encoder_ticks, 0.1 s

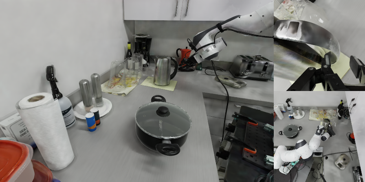R joints -78 53 53 -109 36 190 129, 641 -410 151, 75 -10 -66, -46 -79 -41, 40. Camera 255 647 491, 56 -68 -47, -77 -64 1
1165,2655,2648,807,2453,4214,3511,40

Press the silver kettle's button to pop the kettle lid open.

1194,2477,2607,756,2514,4128,3579,20
